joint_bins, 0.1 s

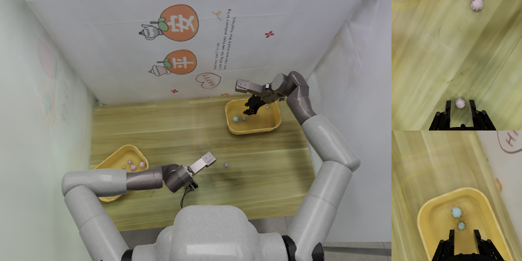R joints 87 39 -102 -54 39 21 63, 574 -238 118, 13 39 -91, 95 -32 0, 33. L joints -73 34 102 -118 -119 52 53, 289 32 31, 12 -19 -97, -84 -54 0, 31. Camera 43 16 1201, 38 -2 -92, -8 -100 -2

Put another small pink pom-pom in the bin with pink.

128 128 128 128 128 128 128 120 128 128 130 129 131 126 126 102
